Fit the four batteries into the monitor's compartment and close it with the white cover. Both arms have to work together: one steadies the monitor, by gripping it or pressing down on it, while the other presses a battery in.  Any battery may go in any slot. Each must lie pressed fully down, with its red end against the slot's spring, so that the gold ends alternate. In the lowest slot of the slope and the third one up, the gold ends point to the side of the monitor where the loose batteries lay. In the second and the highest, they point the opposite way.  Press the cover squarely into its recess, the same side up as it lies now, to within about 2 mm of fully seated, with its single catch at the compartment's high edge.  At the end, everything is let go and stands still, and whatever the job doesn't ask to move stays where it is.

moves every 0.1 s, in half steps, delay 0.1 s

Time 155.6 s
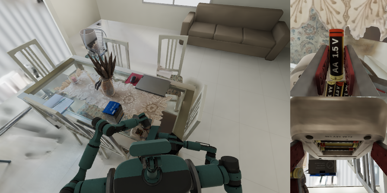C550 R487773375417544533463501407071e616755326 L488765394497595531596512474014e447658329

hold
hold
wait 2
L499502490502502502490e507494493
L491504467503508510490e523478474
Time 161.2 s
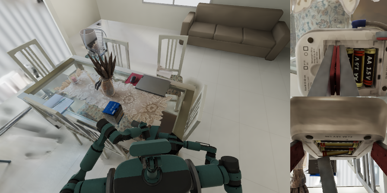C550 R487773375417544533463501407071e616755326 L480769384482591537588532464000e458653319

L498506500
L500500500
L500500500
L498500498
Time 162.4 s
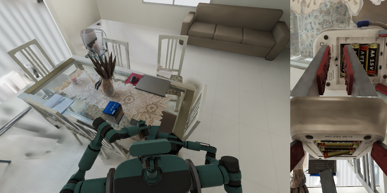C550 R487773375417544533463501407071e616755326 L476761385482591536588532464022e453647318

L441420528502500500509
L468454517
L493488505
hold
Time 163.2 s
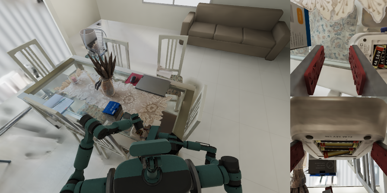C550 R487773375417544533463501407071e616755326 L466748390481591538587533464016e444638318

L500500500500500500494
hold
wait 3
L517524494e518516502
L555578475e558550502
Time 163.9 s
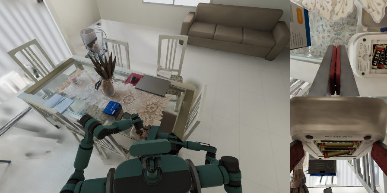C550 R487773375417544533463501407071e616755326 L467748390481591538587533464000e446639318

L581616456e587578496
L565598456e569566493
L526544478e529530495
L505510494
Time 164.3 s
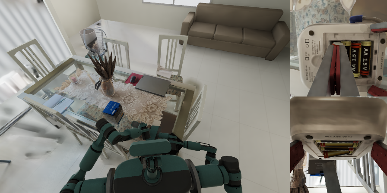C550 R487773375417544533463501407071e616755326 L480767382482591537587532464000e458650317

hold
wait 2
L499500506
L499500510
L499502510
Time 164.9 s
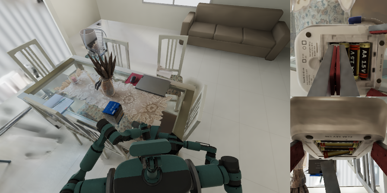C550 R487773375417544533463501407071e616755326 L480768382482591537587532464000e458651317

L499502510
L497504506
L496506502
L496508500
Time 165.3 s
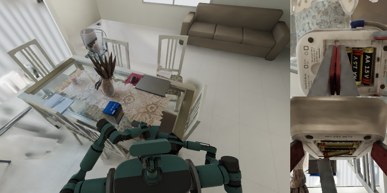C550 R487773375417544533463501407071e616755326 L480768384482591537588532464000e458652318

L498508502
L498508502
L498508500
L498506500
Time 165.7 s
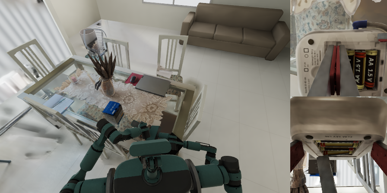C550 R487773375417544533463501407071e616755326 L479769385482591537587533464000e458653319

hold
L500504500
hold
L498504500
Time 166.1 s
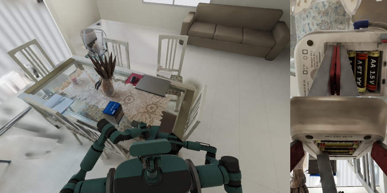C550 R487773375417544533463501407071e616755326 L479770385482591538587533464000e458654319

L498504500
hold
L498504500
L498504500
L500504500
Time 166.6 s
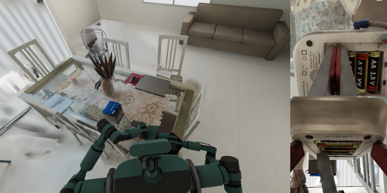C550 R487773375417544533463501407071e616755326 L479770385482591538587533464000e458654319

L498506500
L498506500
L500500500
hold
L501494494
L503486490
L505480492
L504486498
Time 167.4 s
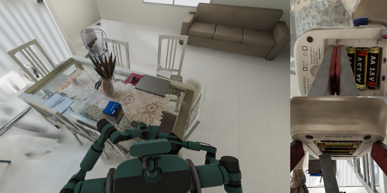C550 R487773375417544533463501407071e616755326 L479769384481591538587533463000e458653318

hold
hold
hold
L504492498
L506482497
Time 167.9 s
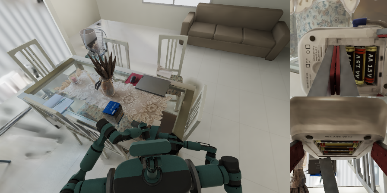C550 R487773375417544533463501407071e616755326 L479768384481591537587533464000e458652318

L506478497
L508478499
L504488500
hold
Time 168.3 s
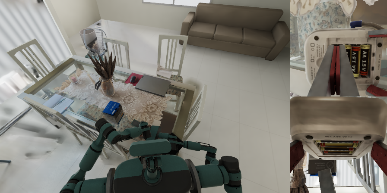C550 R487773375417544533463501407071e616755326 L481764383481591537587533464000e457650317

hold
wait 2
L504484498500500500540
L506470499500500500540
L477446512500500500527
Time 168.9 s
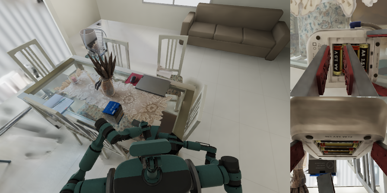C550 R487773375417544533463501407071e616755326 L481762383481591537587533464022e456648317

L448426523500500500509
L439420528
L441420528
L466454517
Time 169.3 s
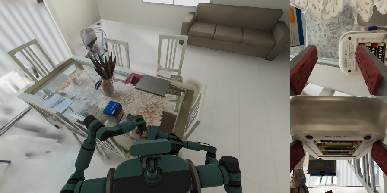C550 R487773375417544533463501407071e616755326 L471747387481591537587533464040e446639317

L491488505
hold
hold
hold
R500492500500500500515
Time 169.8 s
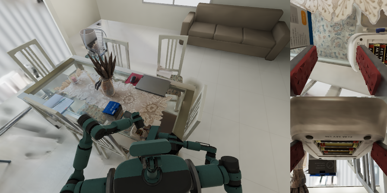C550 R487773375417544533463501407071e616755327 L468742389481591538587533464040e442636317

R500484500500500500515
R509468509
R517454516
R511470511
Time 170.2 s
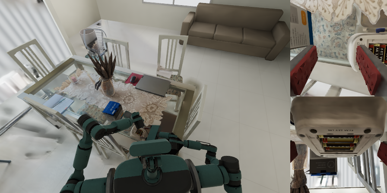C550 R489770375418546533463500407086e616753328 L468742389481591538587533464040e442636317

R502492502
hold
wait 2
R503500510502502498500e496500502
R509502535505506492500e489498507
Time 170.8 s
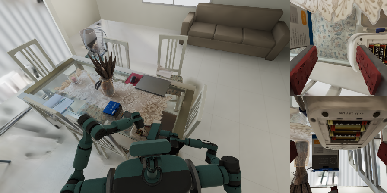C550 R490767377418546534462501407086e617752330 L468742389481591538587533464040e442636317

R517504568508510485500e477496514
R527502593510516479500e466494517
R538502608509520475500e458490522
R549504613505520470500e451486525
